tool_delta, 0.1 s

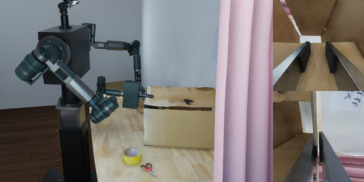R 81 556 1427, 99 9 -9, 9 -100 -1, 2. L 169 684 1536, 64 18 -75, -11 98 14, 28. Camera 807, 0 34 94, 100 0 0

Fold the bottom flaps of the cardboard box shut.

R501497498500501499498 L497498499501499500499
